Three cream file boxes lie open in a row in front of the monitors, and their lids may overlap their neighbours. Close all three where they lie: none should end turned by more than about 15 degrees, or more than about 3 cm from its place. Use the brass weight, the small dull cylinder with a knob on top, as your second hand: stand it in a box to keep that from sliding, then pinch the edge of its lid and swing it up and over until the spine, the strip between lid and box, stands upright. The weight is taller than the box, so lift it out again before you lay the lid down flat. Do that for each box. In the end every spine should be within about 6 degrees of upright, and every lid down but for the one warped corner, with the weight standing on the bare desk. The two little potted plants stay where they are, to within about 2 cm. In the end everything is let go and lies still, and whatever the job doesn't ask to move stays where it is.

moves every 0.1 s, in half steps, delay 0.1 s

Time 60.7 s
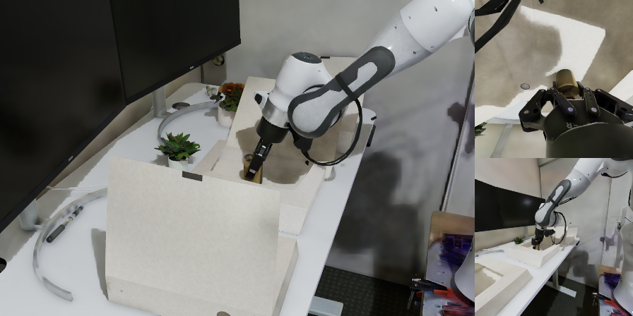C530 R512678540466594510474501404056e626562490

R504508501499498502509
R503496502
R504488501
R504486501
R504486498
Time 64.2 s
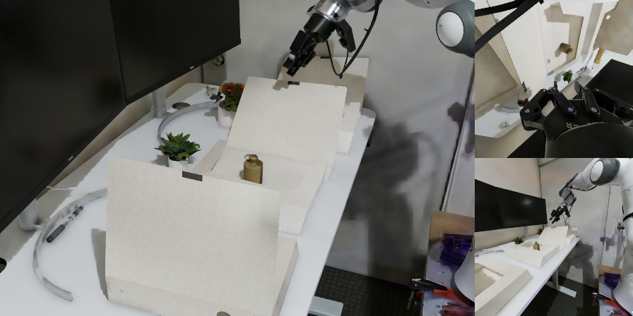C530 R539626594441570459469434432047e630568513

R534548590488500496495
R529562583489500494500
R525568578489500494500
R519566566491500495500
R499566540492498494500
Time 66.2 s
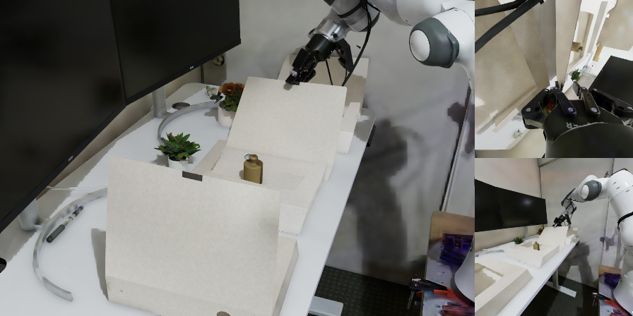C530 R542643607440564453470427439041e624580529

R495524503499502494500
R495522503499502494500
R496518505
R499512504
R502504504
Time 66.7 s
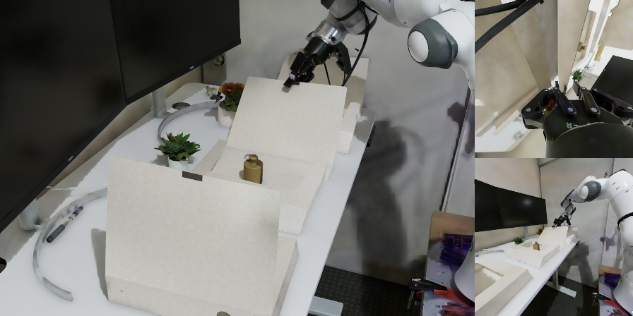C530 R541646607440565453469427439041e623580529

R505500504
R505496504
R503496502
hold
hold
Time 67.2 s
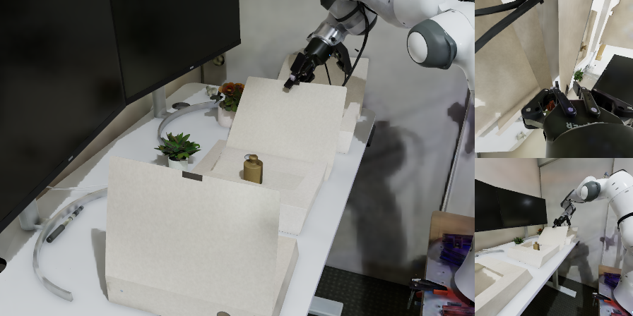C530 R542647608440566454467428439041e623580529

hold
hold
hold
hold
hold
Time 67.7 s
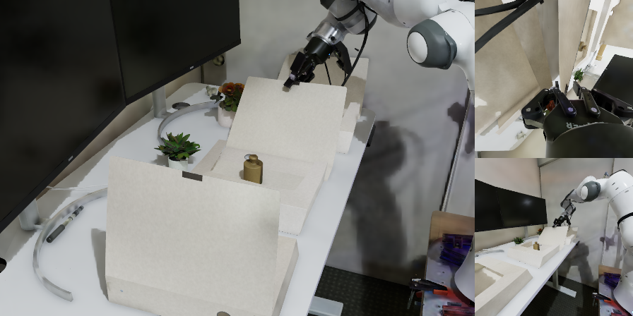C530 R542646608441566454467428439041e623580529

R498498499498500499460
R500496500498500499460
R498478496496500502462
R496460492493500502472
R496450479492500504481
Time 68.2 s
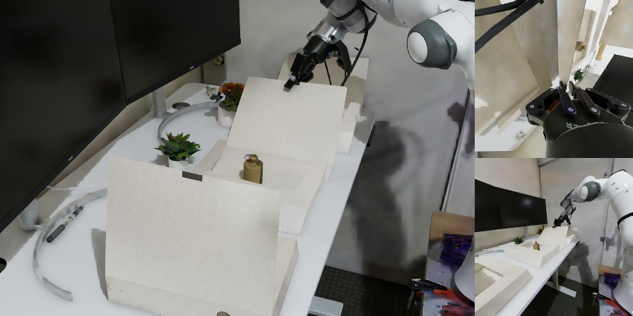C530 R541645608441566453467428439015e623580529

R499442469492502504490
R497438462492502504500
R496430453493504505500
R493424438498504503500
R491422424503504502496
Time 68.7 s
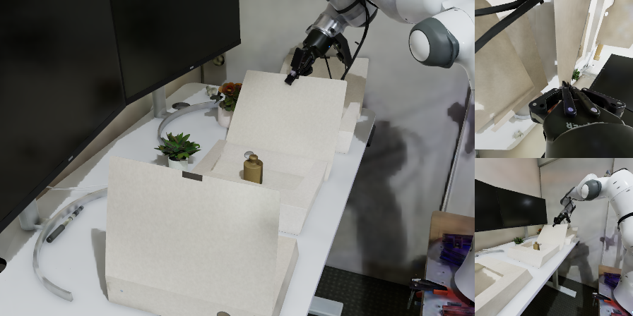C530 R541640606441566453466427440004e623579528

R483420405515502497496
R478420391526502493496
R475424383533502490496
R474428378535502492496
R485446399525502497496
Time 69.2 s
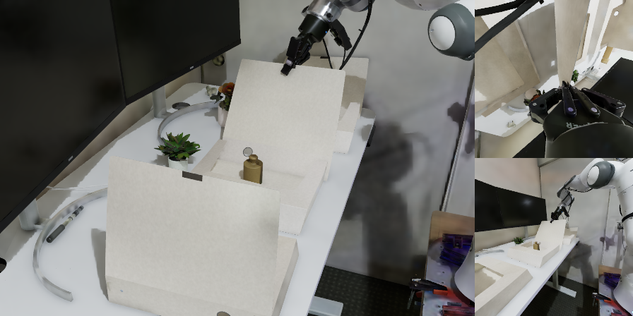C530 R536628595447577465462441429004e628569514

R487456400527502495496
R487460400529502495496
R490470419522502497496
R485470409527500495497
R481472404529500495497
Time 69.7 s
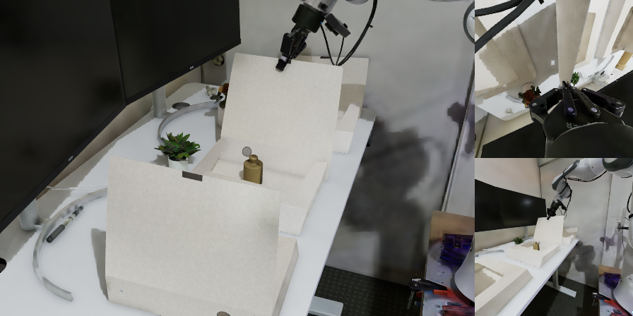C530 R532620582453587482458460418003e636561499

R484476414525500497497
R480478406529500495497
R475482402531500493497
R480486413528500494497
R478490411529500495497
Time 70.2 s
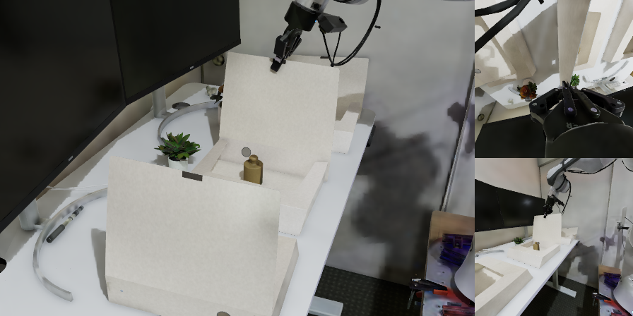C530 R527616570460592499456480412003e642558491

R479492417527500495497
R486496433521500499497
R485498438518500499497
R489500443518500499497
R489500443517498498497
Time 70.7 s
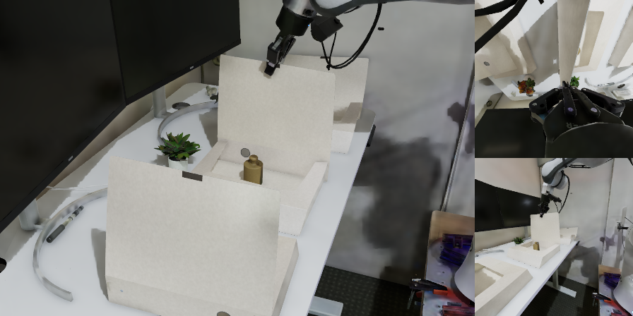C530 R523615560466593514455497411003e646558485

R489502446516498500497
R490502451513498500498
R493504457512498501498
R494504459509498502498
R492504461509498502498
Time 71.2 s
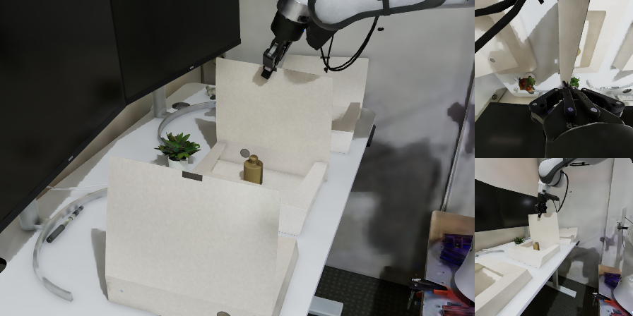C530 R520615554469592522455507411003e647557483

R492504461509498502498
R492504461507498501498
R494504465506498502498
R496504469
R497504472
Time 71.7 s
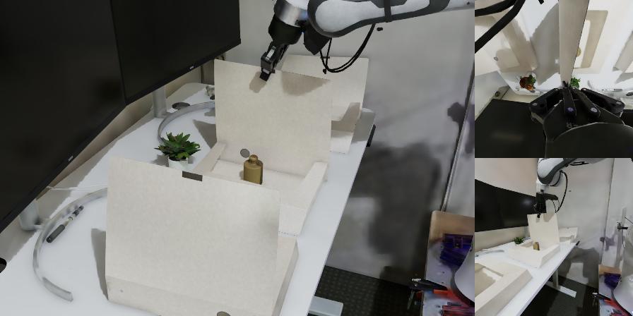C530 R520615552471592527455512412002e647557482

R498502473
R498502473
R499502476
R500502480
R501502488
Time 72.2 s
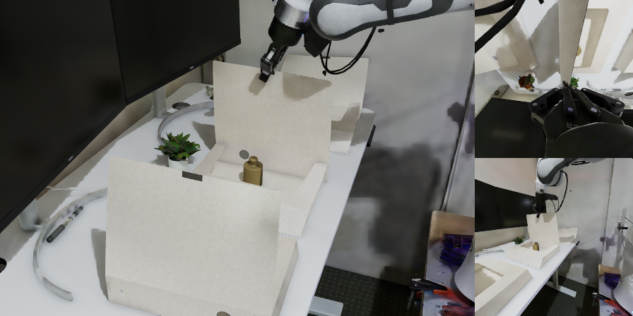C530 R519615549470591528456512411002e648557481

R502502494
hold
hold
hold
hold
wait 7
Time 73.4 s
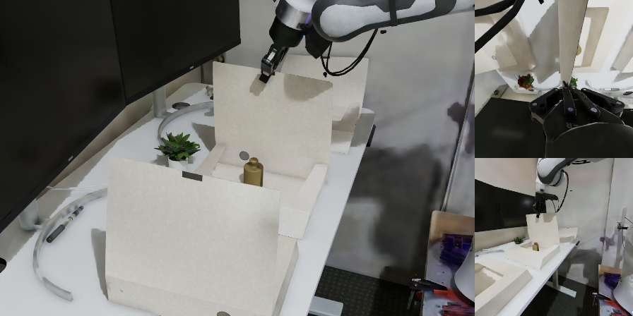C530 R519615548469591528455512411003e649557481

hold
hold
R500504500498498499526
R500504500498498499526
R502502501498498499524
R502498507504498498515
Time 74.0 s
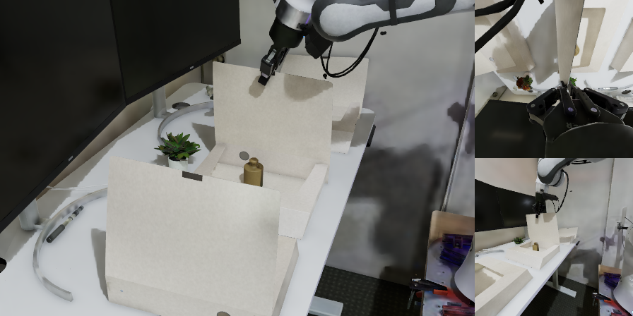C530 R519616547468591526455509411017e649557481

R503496510504498498506
R503496510
R503496510
R503496510
R503496510
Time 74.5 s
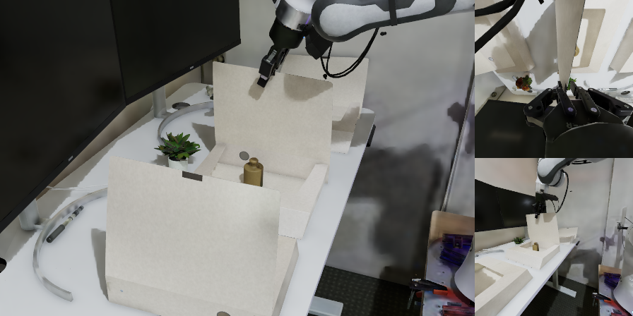C530 R519616547469591526456510411028e649557481

R501496508
R501496506
R498496503
R502464494500500500506
R505432484500500500506
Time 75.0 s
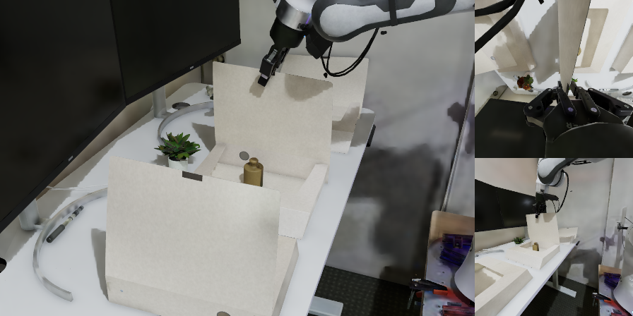C530 R519615548469591527456511411029e649557481

R494408462499512502510
R480396444500524503505
R460422431499538504507
R443454427498548506500
R441498436497554508506
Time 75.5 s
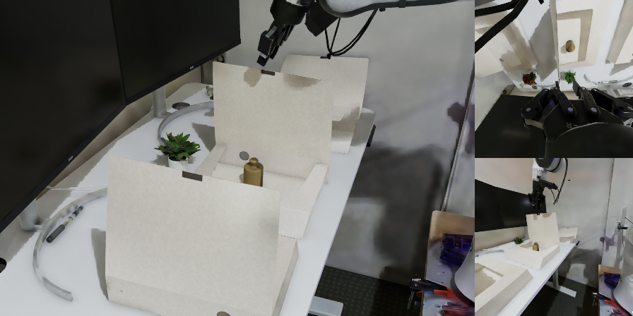C530 R519599541471591531446511417041e649557479

R440528447497558508500
R451562462498558509508
R462582470499556507500
R476570479499542507500
R490578484501536506506
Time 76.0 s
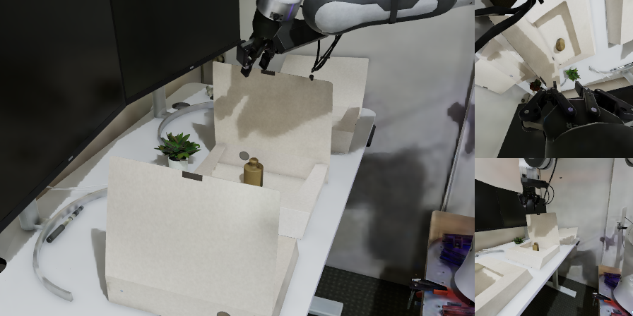C530 R511605532479589540421508440051e642558480

R500584487499534507506
R504596485501536508505
R501578486501528508500
R500584484501526508505
R501588486503528510505
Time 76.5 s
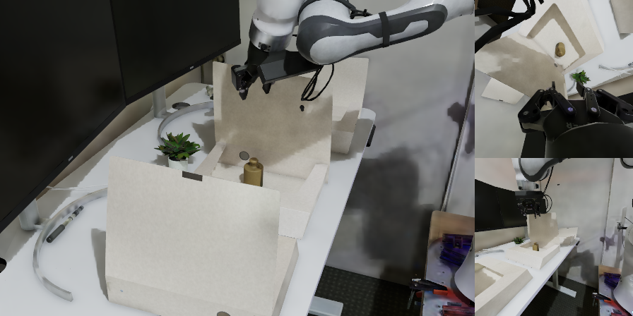C530 R512618531486589544410508456057e640558481

R501600486503530510500
R500586484501524508500
R500588484501526508506
R500588484501528511506
R500590484501528511505
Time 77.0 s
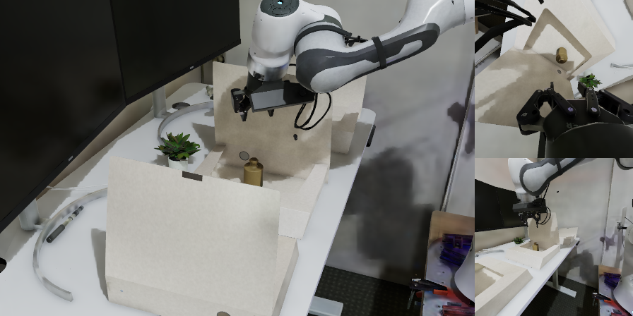C530 R514633531493587548403506474066e637559482

R500586484501524508500
R497564485499516507500
R496552486499514507500
R496546486499512507500
R497544485499512507500
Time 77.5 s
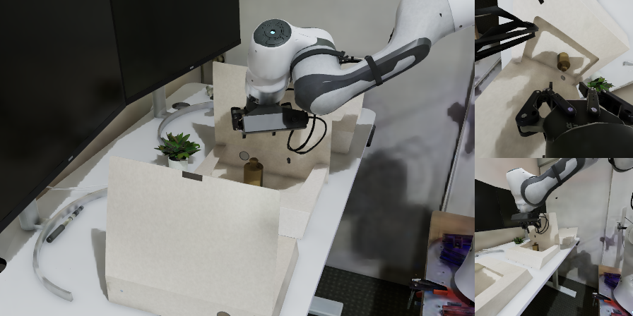C530 R516645530497587550401504488068e633560483

R495544483499510507500
R494540485499508507500
R494538485499508507500
R494536485499508507500
R494536485499508507500
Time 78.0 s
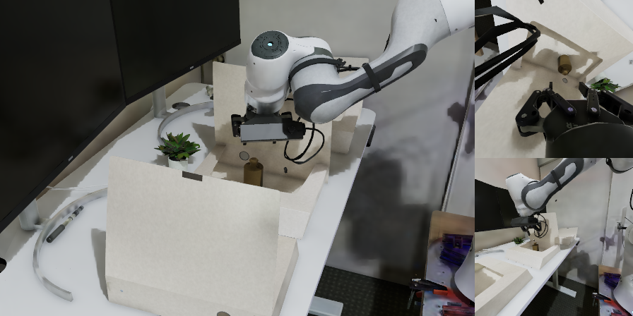C530 R516649530499586551400503494068e632560484

R494534485498506506500
R494528485499504504500
R494522485
R494518485
R494516485
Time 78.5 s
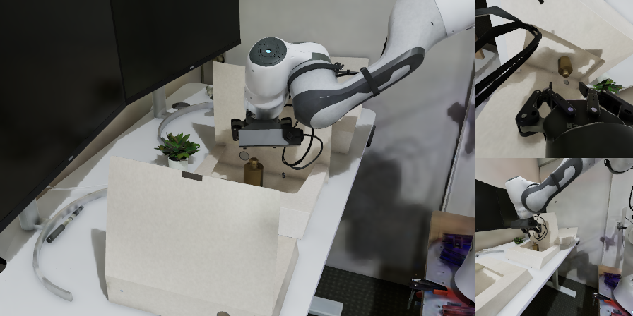C530 R516652530500586552400502497068e631560484

R494516485
R494514488
R495510493
R497506498
hold
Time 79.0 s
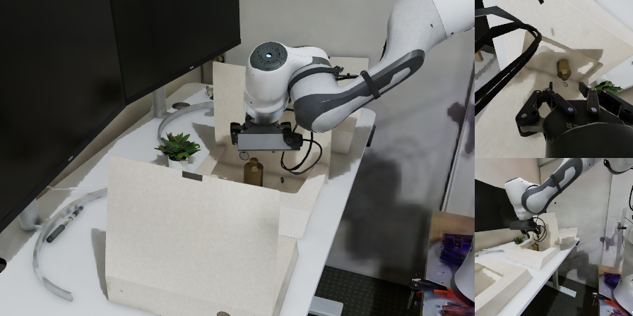C530 R516654528499586551400501497068e630561484

hold
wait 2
R498520519
R494540536
R492562552
R490576561
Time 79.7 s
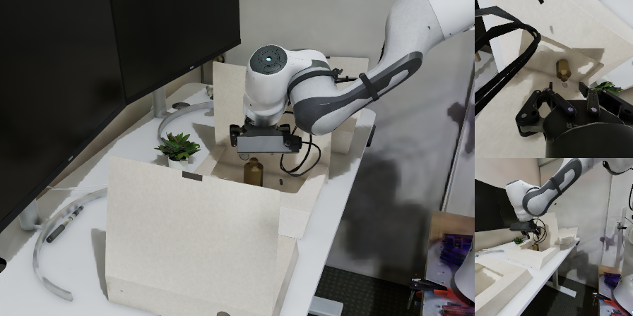C530 R515657530498586551400500497068e629561485

R491572557
R492568542
R493558528
R495550519
R496538515
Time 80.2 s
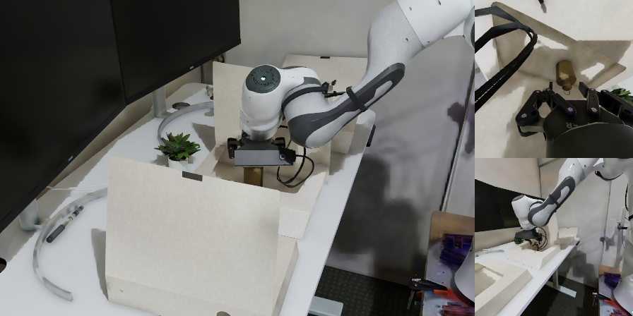C530 R514670538499586551400500497068e622564490

R499530512
R500524510
R501522508
R501520508
R503520510
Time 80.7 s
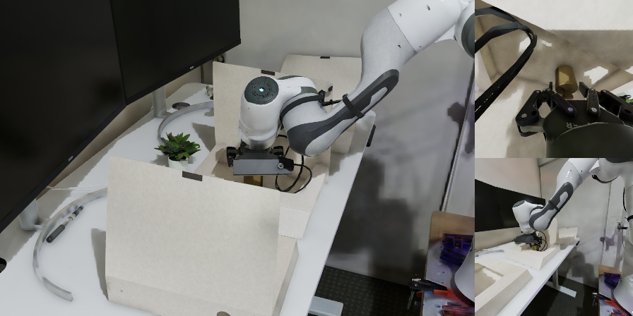C530 R513676538499586551400500497068e620565492

R503520510
R503518510
R501512508499500502465
R501506508499500502465
R501502508500500500468
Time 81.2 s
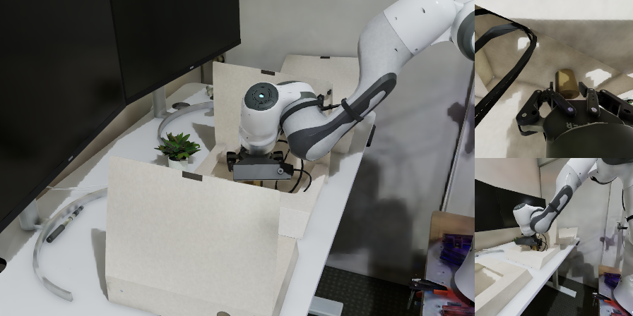C530 R513679538498586551400500496061e618566492

R503500510500500500477
R501498508500500500481
R501498508500500500481
R501498508500500500481
R501498508
R501498508
R502498507
R502500507
R502500504
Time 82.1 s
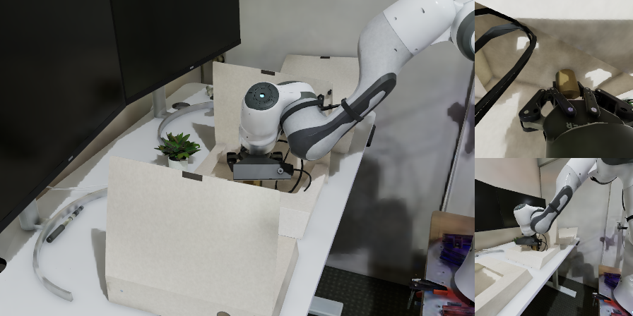C530 R513679539498586551400500497053e618566493

R502500504
R502500504
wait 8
R501468498
R501436498
R501398493
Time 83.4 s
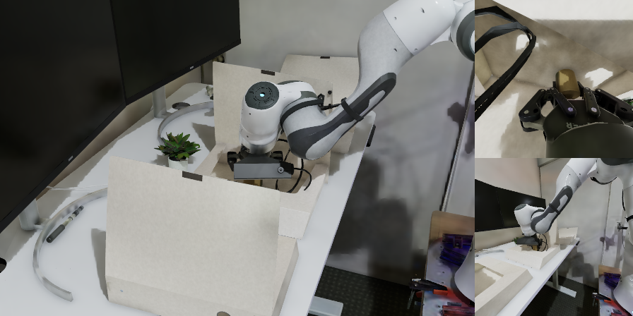C530 R513679540498586550400500496053e619566492

R500358484
R494322465
R492344461
R494340447
R496338434
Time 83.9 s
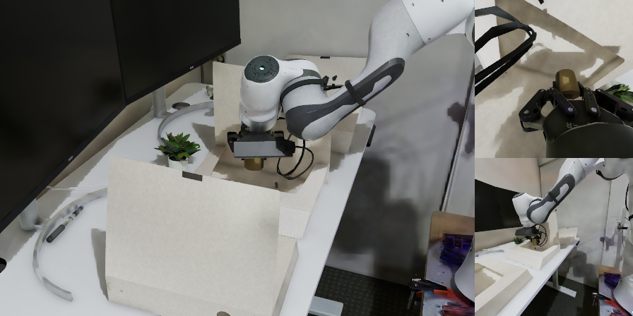C530 R514663539499587550400501496053e624563489

R496368441
R493354434
R498340435
R498364448
R499348446
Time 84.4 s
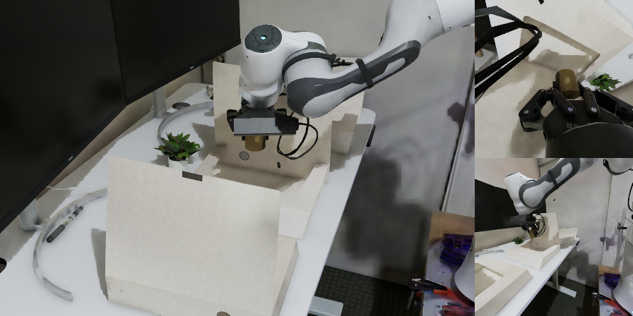C530 R513645532499586551400501497053e630561485

R505334451
R504362460
R507346459
R512334469
R509362472
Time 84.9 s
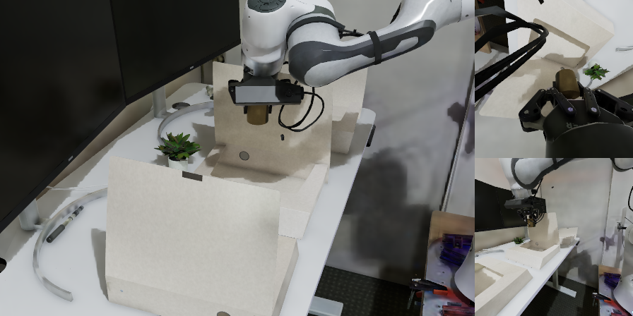C530 R515625528500586551400501497053e634559482

R510348477498496503490
R515340494498482503490
R518324509498470503490
R515356507498476503490
R524372537498468503490
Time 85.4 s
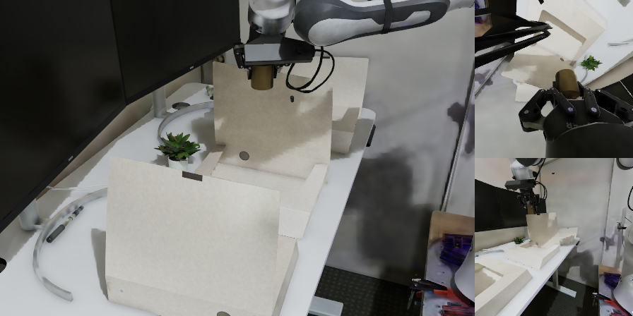C530 R517603530496586551401502489053e638559481

R527388562498460503490
R527414579496460505490
R525430585498464506490
R522448579499466507490
R511460547501474508490
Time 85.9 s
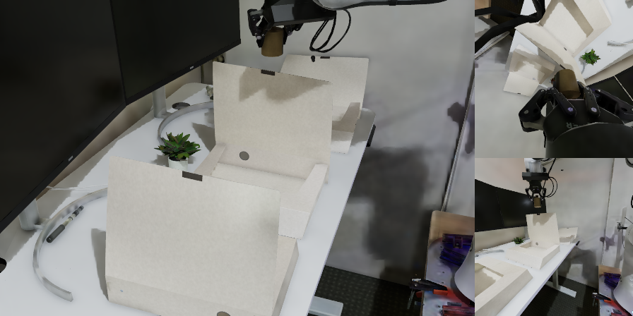C530 R523591547488587548405504469053e643558481

R511470541500474510490
R513474541500474510490
R518476552500472510490
R516472541501478508490
R519476543503478510490
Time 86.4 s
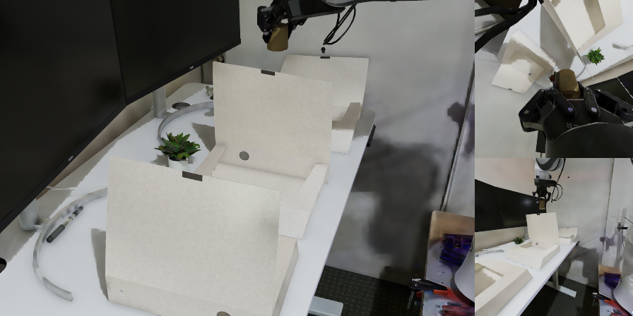C530 R527593562482587545410504456053e646557483

R518482542501478511490
R519488548501476511490
R516484535501480511490
R516488535501482511490
R517494534501480511490
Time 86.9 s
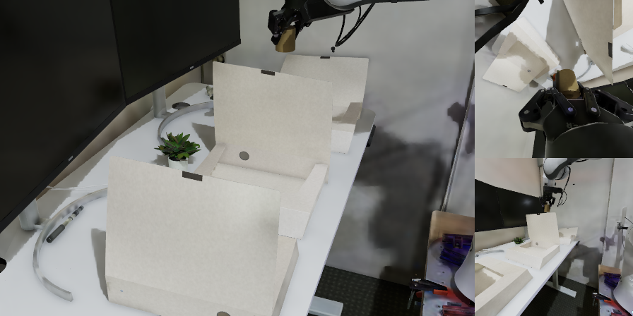C530 R533599575477588542415504447053e649557484

R518500539501480511490
R513492528501484511490
R514496531501484511490
R511498531503484512490
R513504538503482512490
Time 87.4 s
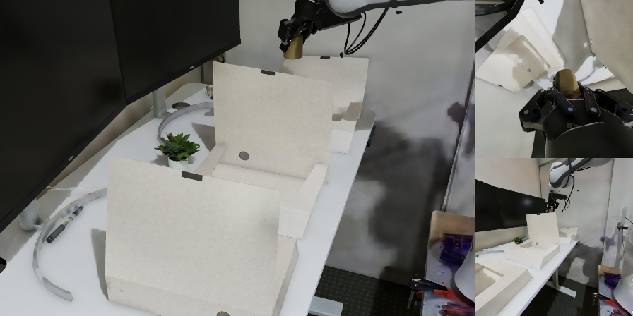C530 R539607585474588539420504440053e650557486

R508496529503486512490
R508498532503486512490
R506500538503484512490
R507506546503484512490
R500496538503486512490
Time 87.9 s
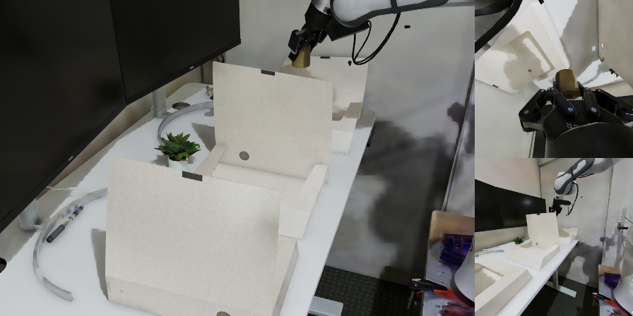C530 R546616594470588537426503433053e651557487

R499498543504486511490
R497500546504486511490
R499504553503484512490
R494496543504488511490
R494498546504488511490
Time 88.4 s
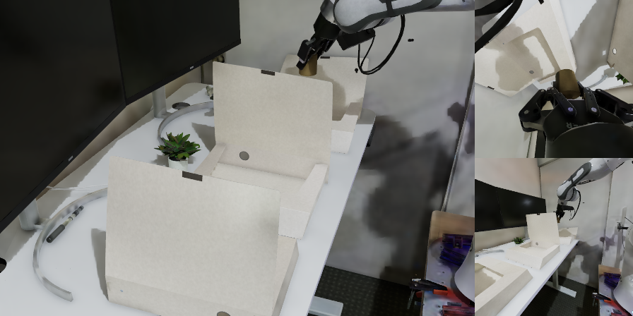C530 R553626604468589533431502428053e649558491

R493498548504486511490
R495504555504484511490
R491494547504488511490
R492496552506488512490
R490498555506486512490
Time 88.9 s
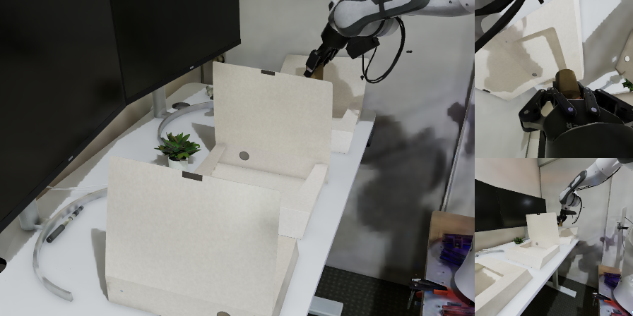C530 R559636613465589530437501423053e645559496

R493502563506486512490
R488492557505488509490
R486498560507490508490
R481504559507488511490
R480514561507488511490
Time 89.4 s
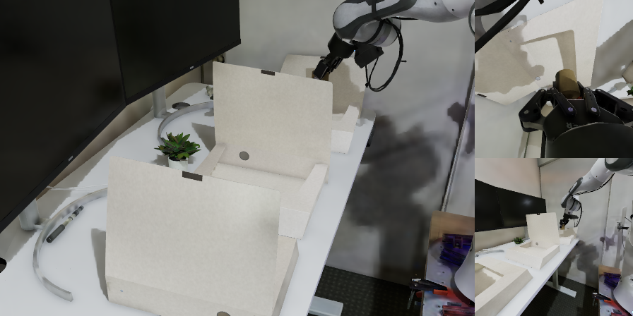C530 R566646622462589527443500418053e639561501

R478504554505490509490
R475512549507492508490
R471518543507490511490
R468526541507490511490
R466514534506492512490
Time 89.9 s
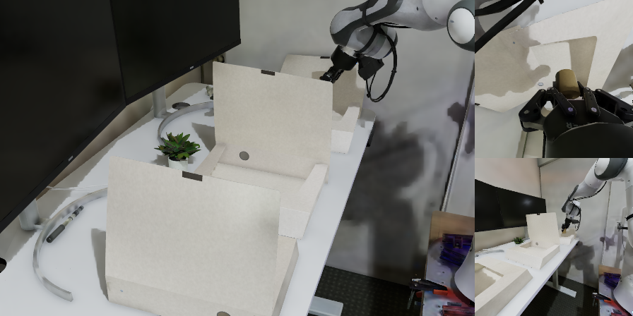C530 R570659628461589524448500415053e632565507

R461520530505494509490
R456520524506494512490
R453520521506494512490
R454506520506496512490
R455498518506498512490
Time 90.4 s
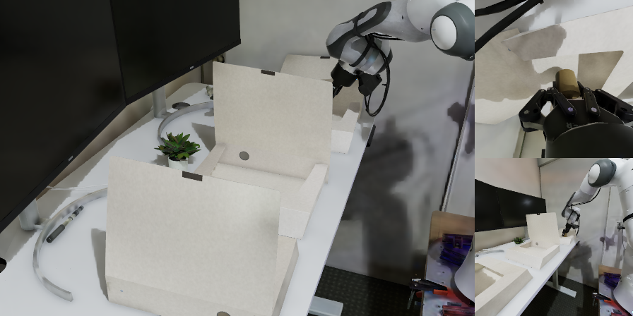C530 R571673631460589522451500413053e627568513

R454490517506498512490
R452482516506498512490
R452472516506500512490
R453474514506500512490
R456480511504500511490
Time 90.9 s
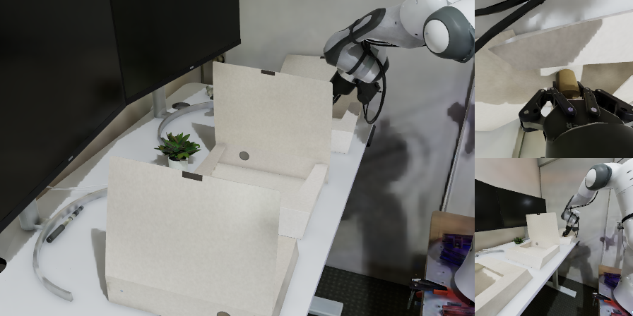C530 R571679631460589523452501412053e625571516

R459486511504500511490
R459492511503500510490
R460498509503500510490
R461502508502500507490
R461502508502500507490
